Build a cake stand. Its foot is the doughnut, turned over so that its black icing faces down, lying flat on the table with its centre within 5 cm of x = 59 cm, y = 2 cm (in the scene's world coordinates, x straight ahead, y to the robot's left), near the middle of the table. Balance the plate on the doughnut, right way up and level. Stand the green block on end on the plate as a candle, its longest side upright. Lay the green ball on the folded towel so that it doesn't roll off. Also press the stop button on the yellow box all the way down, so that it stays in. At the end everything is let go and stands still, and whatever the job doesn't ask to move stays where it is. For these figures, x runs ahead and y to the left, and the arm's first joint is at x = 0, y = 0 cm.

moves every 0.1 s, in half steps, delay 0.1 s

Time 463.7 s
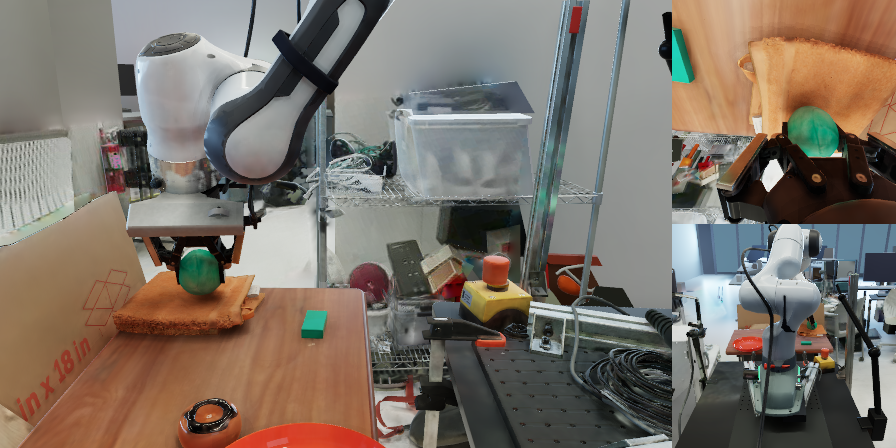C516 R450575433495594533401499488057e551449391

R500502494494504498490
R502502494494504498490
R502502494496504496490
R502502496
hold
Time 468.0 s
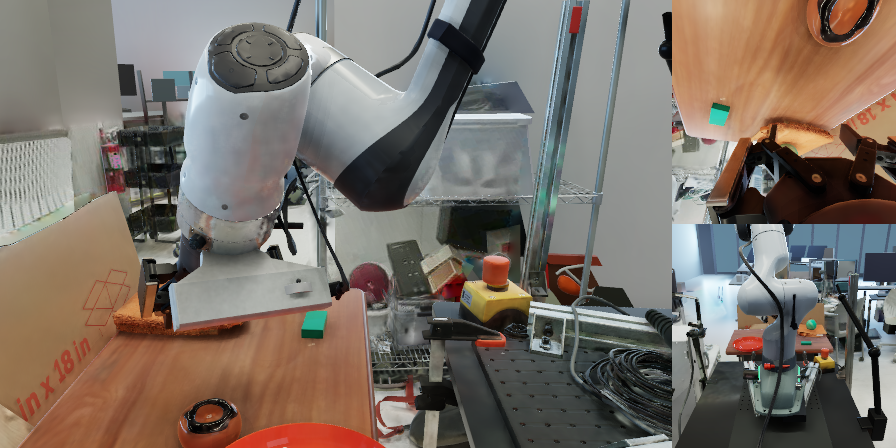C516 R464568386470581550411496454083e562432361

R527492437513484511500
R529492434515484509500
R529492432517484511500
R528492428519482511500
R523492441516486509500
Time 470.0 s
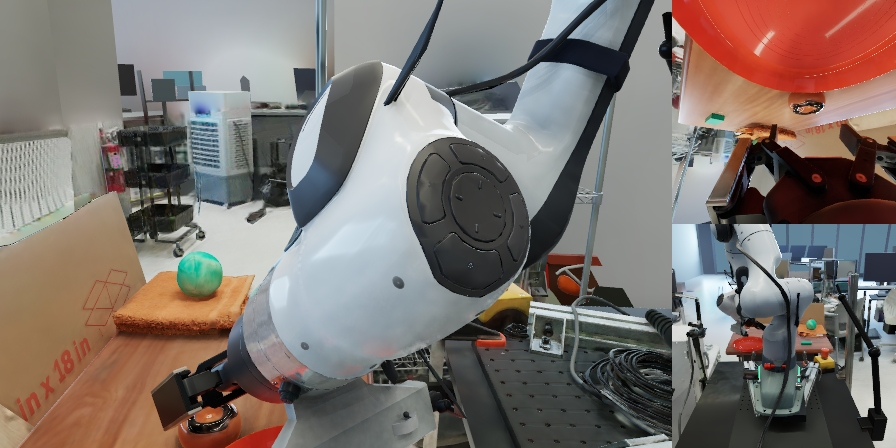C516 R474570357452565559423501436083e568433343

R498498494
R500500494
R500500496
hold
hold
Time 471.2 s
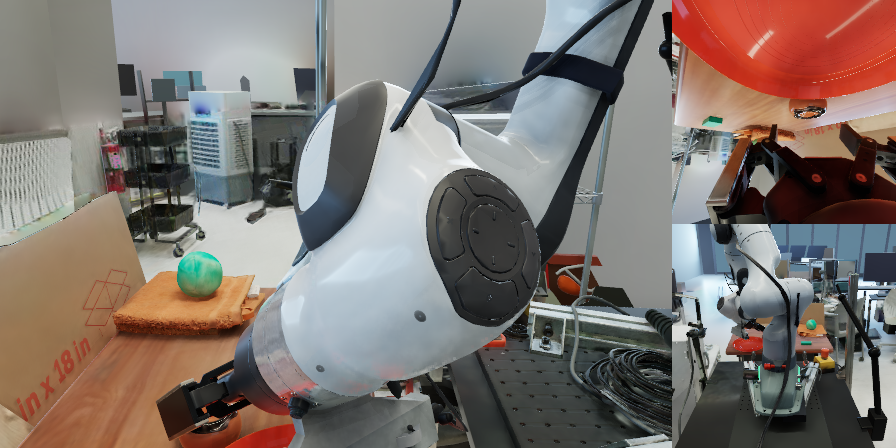C516 R474574358450564559424501435083e567435341

R472536509
R474532507
R474530505
R476530505
R478528505
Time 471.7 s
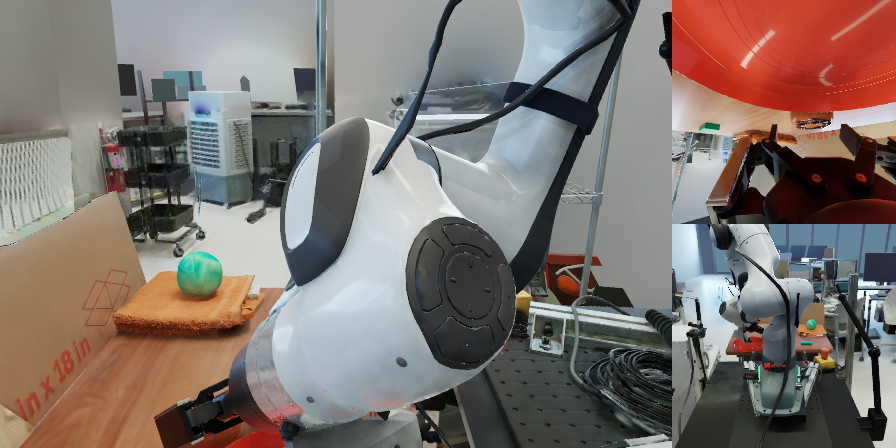C516 R472579360450563560424501435083e564439340

R478528505
R478528505
R480524505
R482520503
R484516501
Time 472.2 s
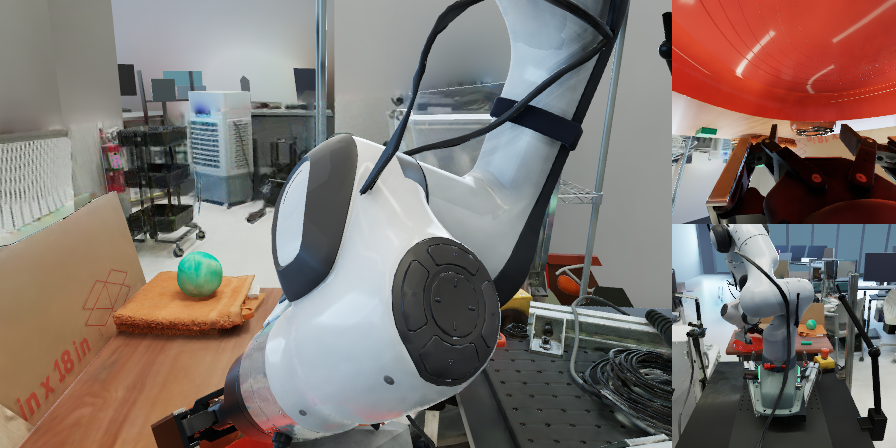C516 R471581362450563560424501435083e562442340

R486512499
R486512499
R488510501
R492508502
R496504500
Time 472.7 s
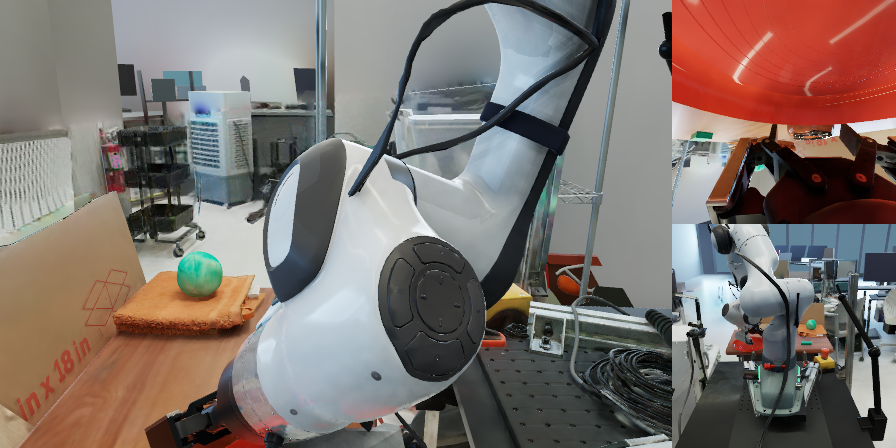C516 R469583362450564558424500435083e561443340

hold
hold
hold
R502498498
R504498498
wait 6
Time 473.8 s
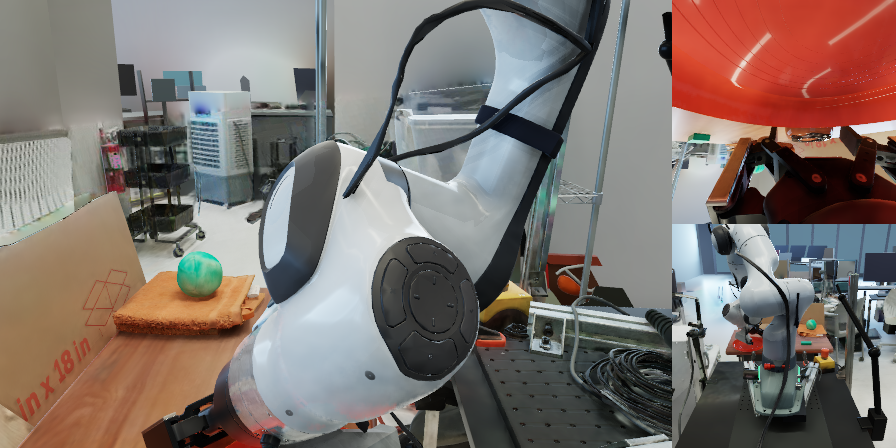C516 R469583361450565557425500434083e560443341

R502498502
R502498502
R502498504
R502498504502502500460
R502498502500502500460
R502498502500502500460
R502498504500502502460
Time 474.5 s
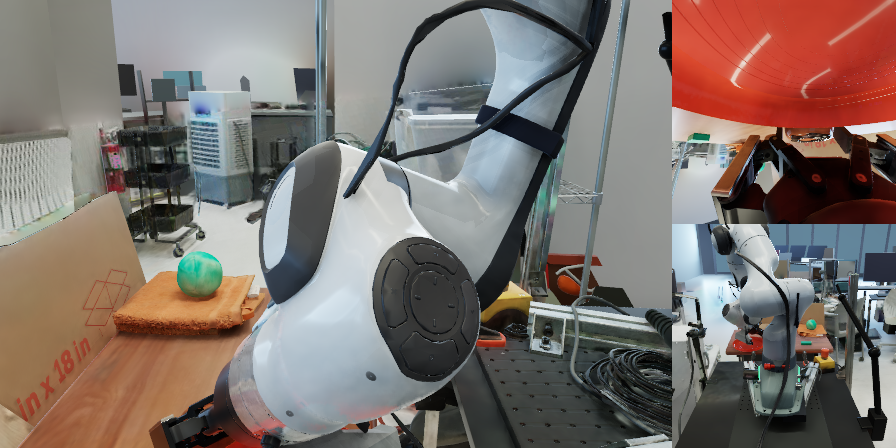C516 R469583361450565557425500434060e560443340

R502498504500502500460
R502498502500502500460
R502498502500502500460
R502498502
R502498502
R502498502
hold
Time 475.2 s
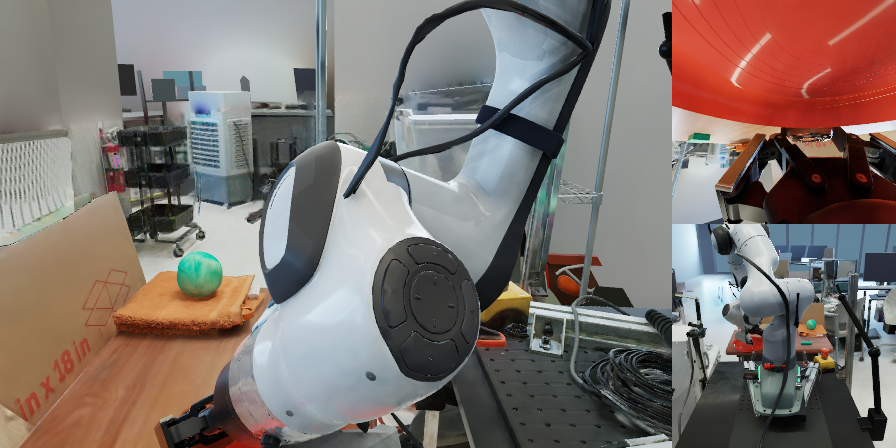C516 R469583361450565558424500434060e561442341

R503458510504502502490
R503416518506504502490
R508386544516508503490
R513372565524512505490
R518392569524512505490
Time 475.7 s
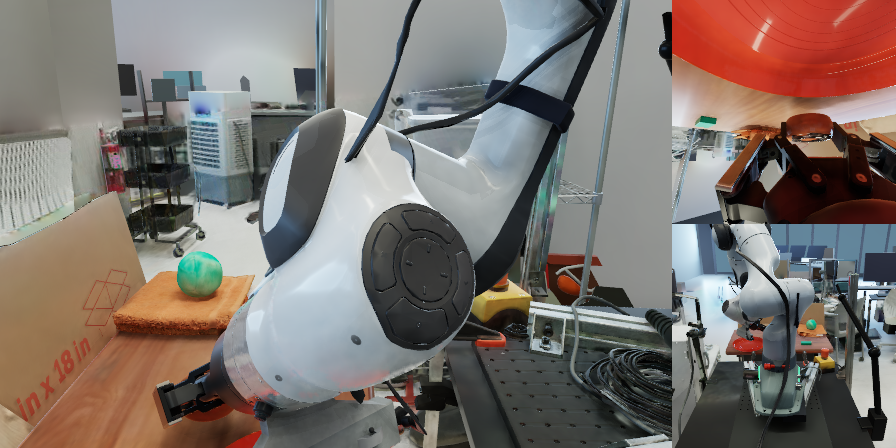C516 R469571367452559565421503438060e564438343

R519416561522512503490
R516452535535484472490
R509474516549456439490
R502488502558438415490
R498492496563428405490
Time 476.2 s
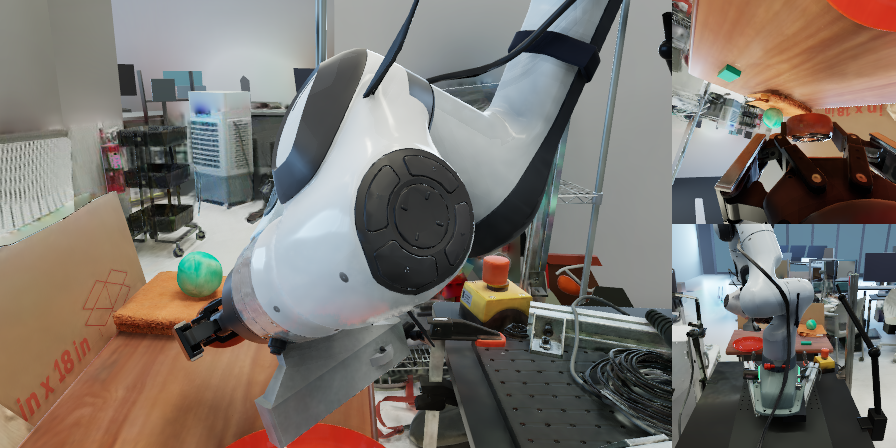C516 R472562376455552572434535434060e568432345

R494492494565426400490
R494492494565424398490
R492492494565422398490
R492492496565422398490
R492492496565422398490
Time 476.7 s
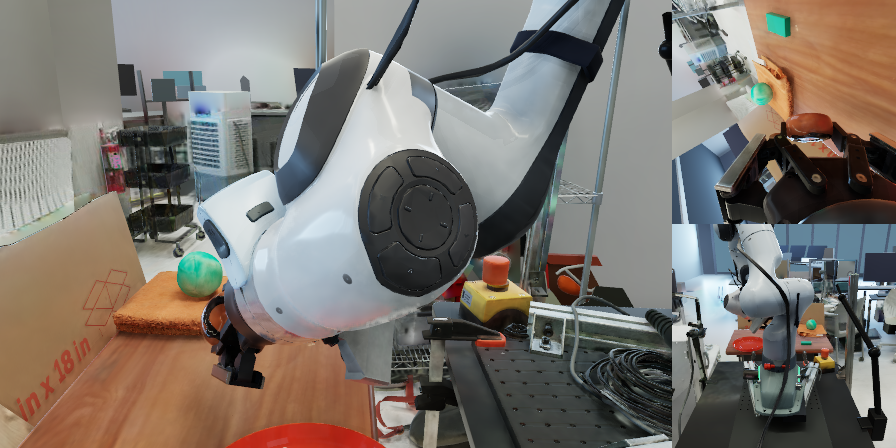C516 R472562375455552573507583445060e568432345

R490492497565422398490
R490492497565420398490
R490492497565420398490
R488492497565420398490
R488492497565420398490
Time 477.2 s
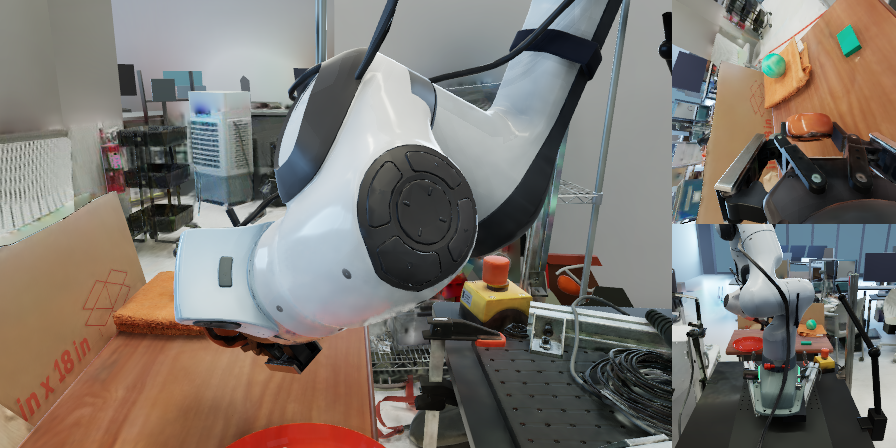C516 R473562375456552573576565500060e568431347

R488492497565420398490
R488492497565420398490
R491512518552450429490
R494532540542476464490
R495548550531496488490
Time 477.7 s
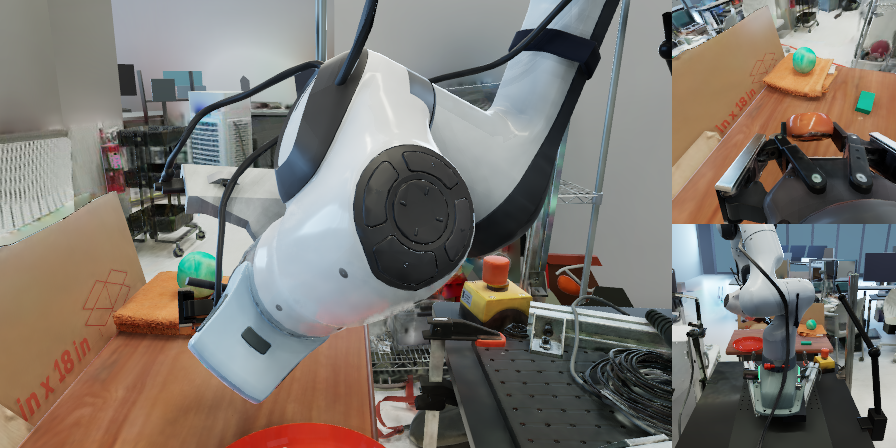C516 R473562378457550575588507546060e566433347

R491564551524502499490
R480564541520502503490
R472558534516502507490
R467548526513502509490
R467542516509500510490
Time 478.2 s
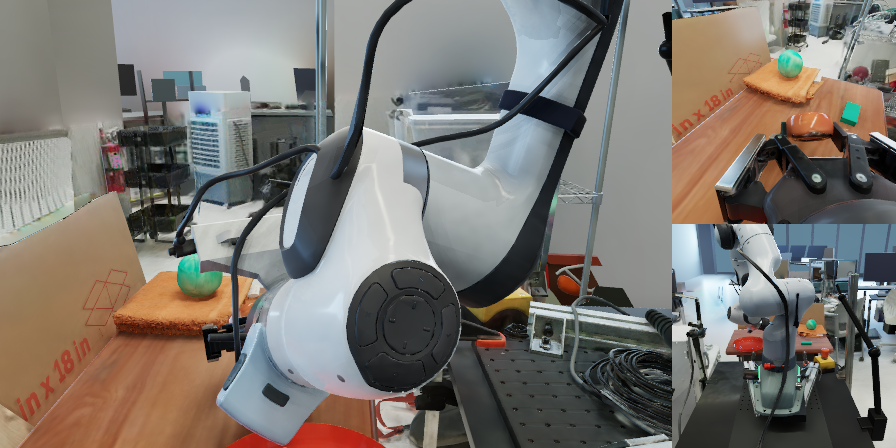C516 R477571387462541583590497543060e561440344

R466538508505498510490
R468534504503498510490
R468530502500498508490
R470528500500496508490
R470528500498496508490
